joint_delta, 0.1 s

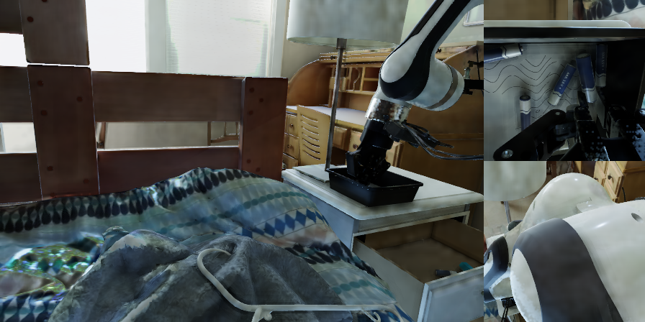R joints -33 37 19 -124 7 165 0, 568 -100 99, 15 20 -97, 39 89 24, 15. Camera 280 671 359, 63 -73 -25, -75 -66 4

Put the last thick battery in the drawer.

R500505497526496478501485
